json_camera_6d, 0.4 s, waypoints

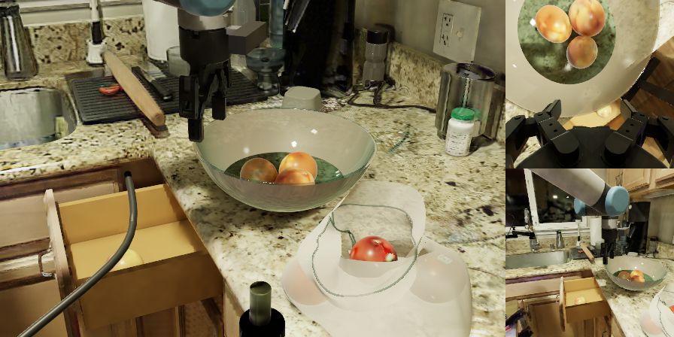R -69 -66 906, 0 89 45, -32 43 -85, 85. Camera 488, 0 -89 -46
{"arm": {"position": [-0.069, -0.066, 0.906], "rotation": [0.947, 0.148, -0.283, -0.320, 0.427, -0.846], "gripper": 0.085}}

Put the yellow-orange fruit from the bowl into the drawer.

{"arm": {"position": [0.010, -0.045, 0.905], "rotation": [0.996, -0.038, 0.075, 0.084, 0.457, -0.886], "gripper": 0.085}}
